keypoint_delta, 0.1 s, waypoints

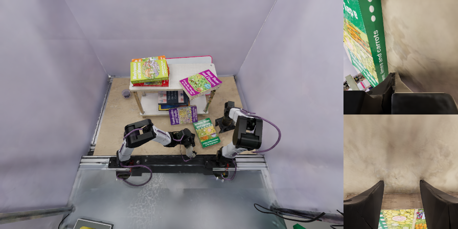R 336 938 409, 14 99 4, 28 0 -96, 53. L 149 941 354, 74 65 19, -61 76 -21, 0. Camera 952, -1 87 49, 100 1 0

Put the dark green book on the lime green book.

R494494498499501504501500495 L505495501498501499498502499
